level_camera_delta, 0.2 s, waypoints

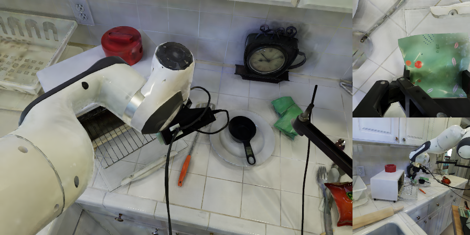R -42 676 436, -9 97 20, -87 2 -49, 66. Camera 792, -1 83 56, 100 2 0

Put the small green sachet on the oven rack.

R463498492496498500460
